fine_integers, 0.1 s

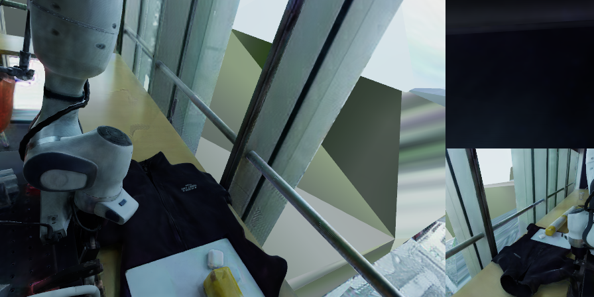R 353 30 -8, -17 -1 -99, -1 100 0, 60. Camera 305 -414 608, 56 67 -48, 82 -49 29
35270,2967,-750,145,-29733,83,6045

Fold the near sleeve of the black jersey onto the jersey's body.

35448,2994,-1077,148,-29719,32,5982
